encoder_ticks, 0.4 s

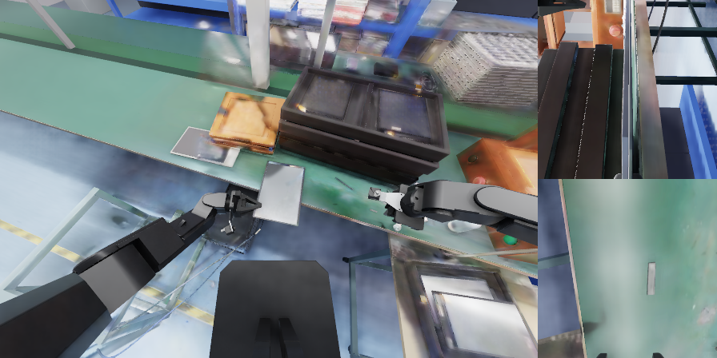R joints -24 69 63 -113 -35 16 58, 390 -331 90, 20 -3 -98, 91 -36 20, 18. L joints 17 -21 -51 47 -53 41 70, 438 64 9, -4 -100 0, -1 1 -100, 3. Torso joints 40. Base. Camera 217 24 581, 50 1 -87, 0 -100 0
1773,2837,2763,768,1651,2232,2707,18,2247,1807,1463,2582,1446,2516,2841,3,40,0,0,2048

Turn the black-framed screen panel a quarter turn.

1773,2837,2763,768,1651,2232,2707,18,2246,1803,1463,2597,1445,2514,2792,0,40,0,0,2048
